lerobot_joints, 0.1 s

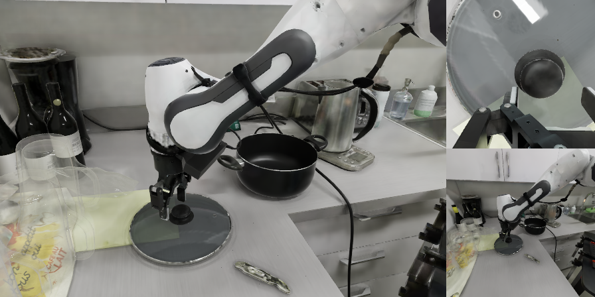R joints 21 61 2 -70 -4 131 9, 693 296 63, 1 0 -100, -27 96 0, 71. Camera 256 654 515, 56 -69 -46, -77 -64 2
{"j1.pos": 21.3, "j2.pos": 60.5, "j3.pos": 2.3, "j4.pos": -69.8, "j5.pos": -3.5, "j6.pos": 131.3, "j7.pos": 9.1, "grip.pos": 81}

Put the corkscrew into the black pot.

{"j1.pos": 21.7, "j2.pos": 50.9, "j3.pos": 2.4, "j4.pos": -80.1, "j5.pos": -3.1, "j6.pos": 131.6, "j7.pos": 10.1, "grip.pos": 72}
